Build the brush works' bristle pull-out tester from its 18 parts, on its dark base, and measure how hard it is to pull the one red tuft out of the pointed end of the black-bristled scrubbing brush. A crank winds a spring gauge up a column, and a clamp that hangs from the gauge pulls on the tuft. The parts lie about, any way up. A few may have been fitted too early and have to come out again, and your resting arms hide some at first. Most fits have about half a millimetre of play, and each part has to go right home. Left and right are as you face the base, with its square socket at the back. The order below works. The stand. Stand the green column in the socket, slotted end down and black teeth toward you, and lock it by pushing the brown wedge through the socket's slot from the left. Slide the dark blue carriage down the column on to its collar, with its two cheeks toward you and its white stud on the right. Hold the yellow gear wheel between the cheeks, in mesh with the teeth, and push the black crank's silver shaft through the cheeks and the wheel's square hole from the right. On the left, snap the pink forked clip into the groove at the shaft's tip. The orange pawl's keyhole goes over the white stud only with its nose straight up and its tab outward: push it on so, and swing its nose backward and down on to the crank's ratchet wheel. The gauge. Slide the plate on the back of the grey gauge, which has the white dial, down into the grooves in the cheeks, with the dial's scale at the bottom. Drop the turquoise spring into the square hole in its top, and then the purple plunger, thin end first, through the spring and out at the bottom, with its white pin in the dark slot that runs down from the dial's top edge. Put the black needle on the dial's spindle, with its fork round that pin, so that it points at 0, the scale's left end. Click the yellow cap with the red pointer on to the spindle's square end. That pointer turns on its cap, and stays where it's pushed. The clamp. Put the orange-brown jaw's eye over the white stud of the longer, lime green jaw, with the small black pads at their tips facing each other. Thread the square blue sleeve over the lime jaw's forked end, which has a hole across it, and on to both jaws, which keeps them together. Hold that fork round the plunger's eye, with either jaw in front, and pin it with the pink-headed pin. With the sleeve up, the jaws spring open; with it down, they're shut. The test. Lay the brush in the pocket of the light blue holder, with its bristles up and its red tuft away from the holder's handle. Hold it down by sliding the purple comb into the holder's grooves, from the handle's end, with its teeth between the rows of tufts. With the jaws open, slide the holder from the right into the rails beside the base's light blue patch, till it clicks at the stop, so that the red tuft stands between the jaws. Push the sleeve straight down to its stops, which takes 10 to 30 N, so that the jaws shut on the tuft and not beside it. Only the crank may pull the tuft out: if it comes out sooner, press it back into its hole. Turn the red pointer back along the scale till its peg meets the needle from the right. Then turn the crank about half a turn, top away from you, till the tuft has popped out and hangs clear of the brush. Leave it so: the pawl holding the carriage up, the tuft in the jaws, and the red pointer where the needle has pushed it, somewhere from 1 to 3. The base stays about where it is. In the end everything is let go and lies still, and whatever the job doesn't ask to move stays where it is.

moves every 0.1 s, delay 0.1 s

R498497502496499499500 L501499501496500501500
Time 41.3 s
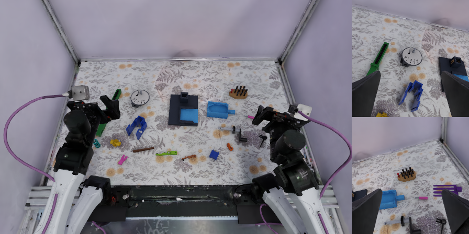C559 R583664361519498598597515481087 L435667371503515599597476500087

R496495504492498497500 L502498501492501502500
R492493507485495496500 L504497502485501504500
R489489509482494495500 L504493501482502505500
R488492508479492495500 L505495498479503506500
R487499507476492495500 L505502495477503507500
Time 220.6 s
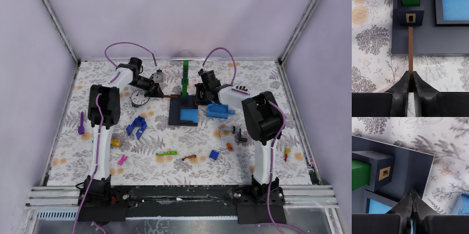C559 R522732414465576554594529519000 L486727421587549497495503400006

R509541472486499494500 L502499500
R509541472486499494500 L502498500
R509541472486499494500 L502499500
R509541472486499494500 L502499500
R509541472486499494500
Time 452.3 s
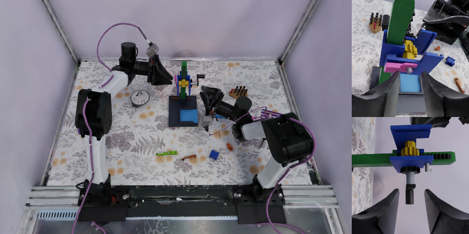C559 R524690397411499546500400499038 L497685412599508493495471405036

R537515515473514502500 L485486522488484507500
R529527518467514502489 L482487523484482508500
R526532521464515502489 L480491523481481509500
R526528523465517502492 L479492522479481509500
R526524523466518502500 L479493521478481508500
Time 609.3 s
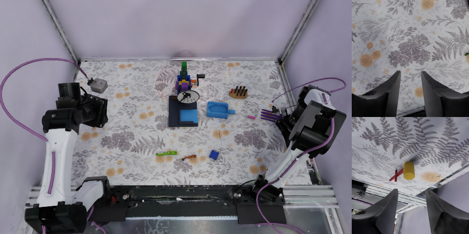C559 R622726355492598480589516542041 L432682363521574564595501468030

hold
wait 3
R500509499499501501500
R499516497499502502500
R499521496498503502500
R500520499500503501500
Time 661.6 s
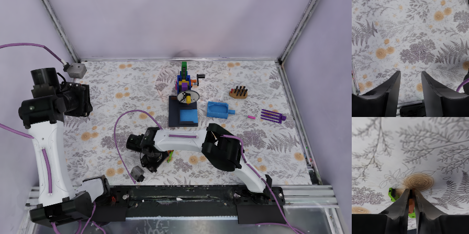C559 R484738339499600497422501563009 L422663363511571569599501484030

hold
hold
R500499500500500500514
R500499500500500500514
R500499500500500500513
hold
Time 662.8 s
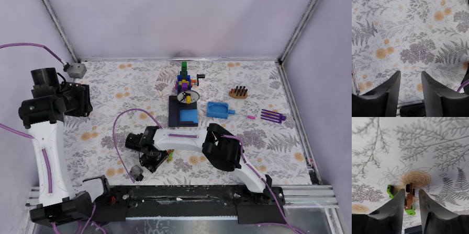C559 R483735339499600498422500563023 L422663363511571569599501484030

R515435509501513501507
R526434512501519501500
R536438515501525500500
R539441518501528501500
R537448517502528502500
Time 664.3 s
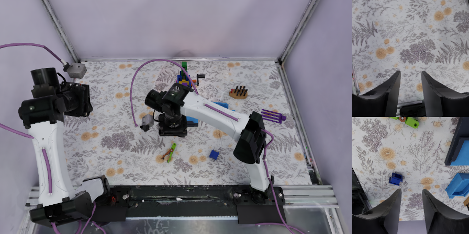C559 R504699353493600505495495600032 L422663363511571569599501484030

R532477507503529502500
R532479506503529502500
R533481505503529502500
R533483504502529501500
R532485505502529501500
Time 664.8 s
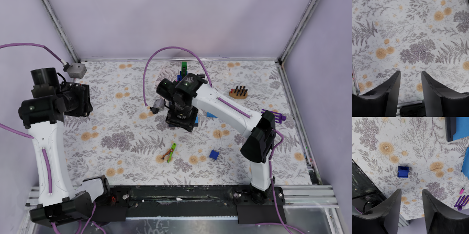C559 R512694357492599509529493596032 L422663363511571569599501484030

R530486505502529501500
R530488504502529501500
R530488503502529501500
R529488503503529501500
R528489504503529501500
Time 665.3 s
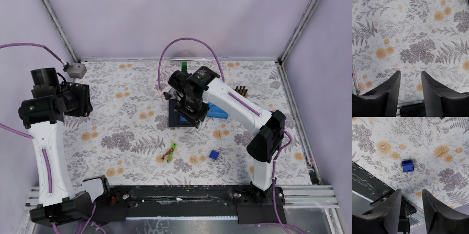C559 R519691361493599512559494581032 L422663363511571569599501484030

R528489504503529501500
R527491505502529501500
R527491505502529500500
R527492505502529500500
R527493504502529500500
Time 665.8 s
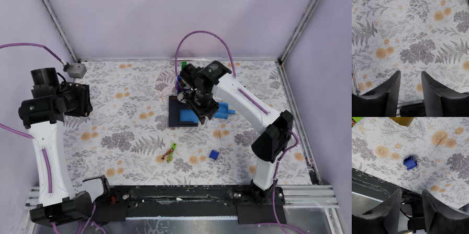C559 R526689364496599514582495556032 L422663363511571569599501484030

R526493504503529500500
R526493505503529500500
R525494505503529500500
R525495506503530500500
R525496506502530500500
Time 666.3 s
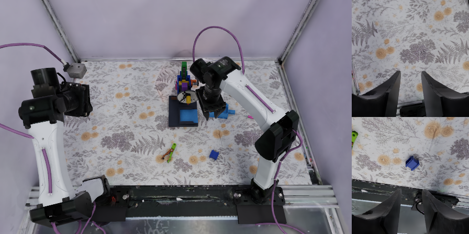C559 R532689368499599516596496526032 L422663363511571569599501484030

R525496507503530500500
R525496507503529499500
R525497507503529499500
R524497508503529499500
R525498508502529499500
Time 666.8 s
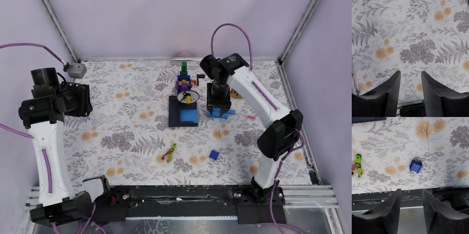C559 R538690372503599516600498492032 L422663363511571569599501484030

R525499509502529499500
R526500509502529498500
R526502510502529498500
R526504511501529497500
R526506511501529497500
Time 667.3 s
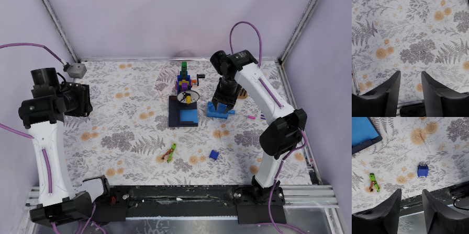C559 R545690377507598516591500459032 L422663363511571569599501484030

R526508512501529497500
R526510513500529497500
R527513513499530496500
R528515514499530496500
R529515514499529496500
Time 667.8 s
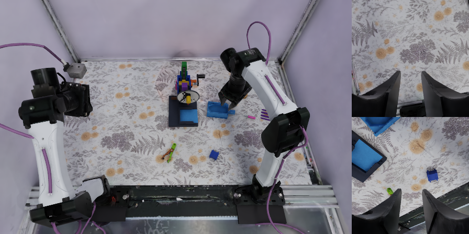C559 R552691383511598514572501431032 L422663363511571569599501484030

R530515514500529496500
R530516515500529496500
R531518516500529495500
R531519516500529495500
R533520516501529495500
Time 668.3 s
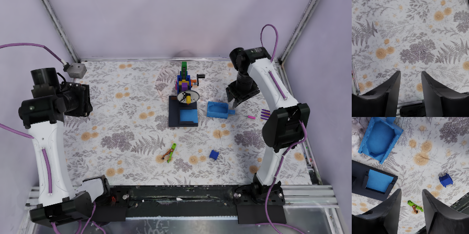C559 R560696388516598508545500411032 L422663363511571569599501484030

R534521515501529495500
R536523514501529495500
R536525514500529495500
R537528513500528494500
R536528511500526494500
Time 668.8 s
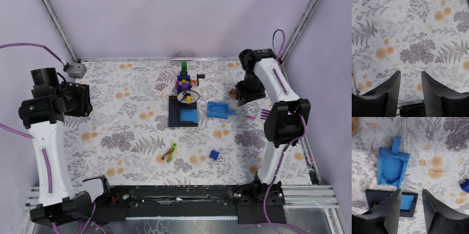C559 R571703394519598503512501401032 L422663363511571569599501484030

R531523507500521494500
R527521505500517495500
R523518503500513495500
R521518501499511495500
R520517500499509495500
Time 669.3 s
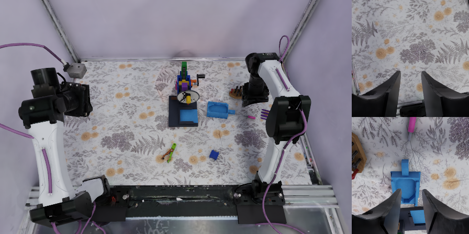C559 R578710397522598499490502401032 L422663363511571569599501484030

R519515499499508496500
R518513498498507496500
R517512498498506496500
R517513498498506496500
R516513497498506496500
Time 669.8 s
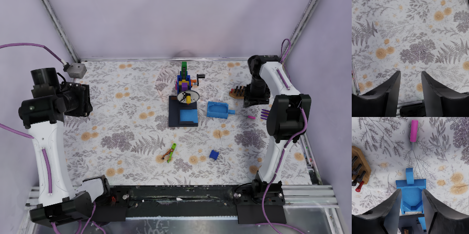C559 R581714399522598498482502402032 L422663363511571569599501484030

R515510496498505496500
R513508495498503496500
R511506495497502496500
R511506494497501496500
R511505494497501496500
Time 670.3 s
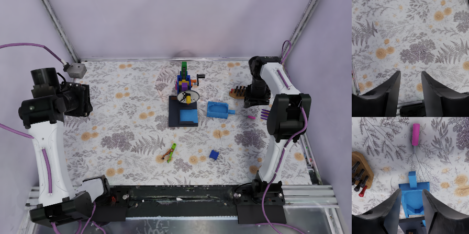C559 R582715399522598498478503402032 L422663363511571569599501484030

R511504494497501496500
R510504494497501496500
R507504495498501497500
R504503495
R501501497
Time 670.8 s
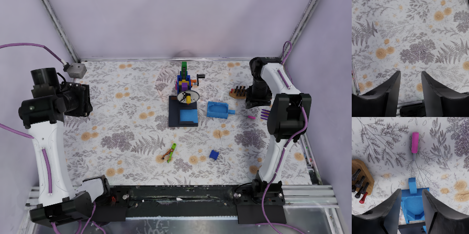C559 R585716398525597496477502403032 L422663363511571569599501484030

hold
hold
R499498500
R499498500
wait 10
R503506500500502500500
R506512499500503500500
R509517499500504500500
R510519500500505500500
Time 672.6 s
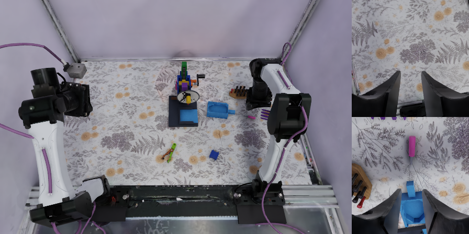C559 R586718397526596494476500403032 L422663363511571569599501484030

R508516504502504500500
R505512506502503500500
R503512504
R503513503
R504515501
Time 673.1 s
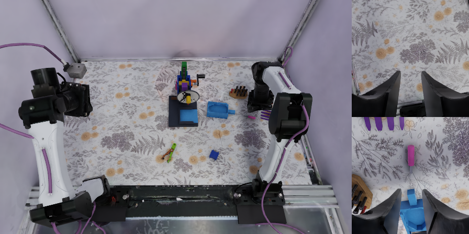C559 R588721396526596493472500404032 L422663363511571569599501484030

R504516501
R504514503
R503511504
R502508504
R501507503
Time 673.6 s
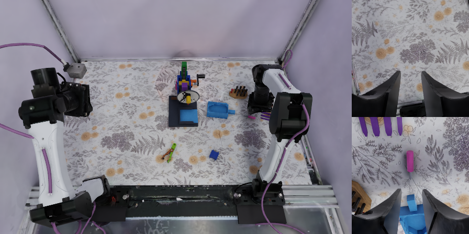C559 R589724396526596493471500404032 L422663363511571569599501484030

R501507502
R501507502
R501507501
R501506501
R501505501
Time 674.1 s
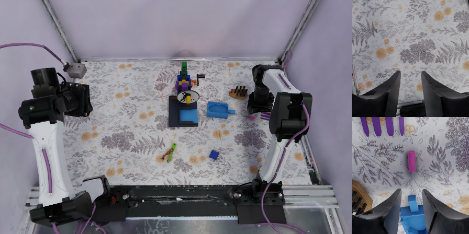C559 R589725396526596493471501404032 L422663363511571569599501484030

R500504501
R500503500
R499502500
hold
hold
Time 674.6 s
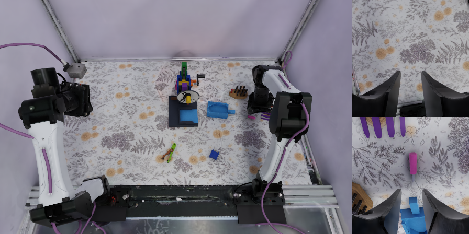C559 R590726397526596493471501404032 L422663363511571569599501484030

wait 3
R502508498
R504515497
R505520496
R505516499
R505513503
R504511504
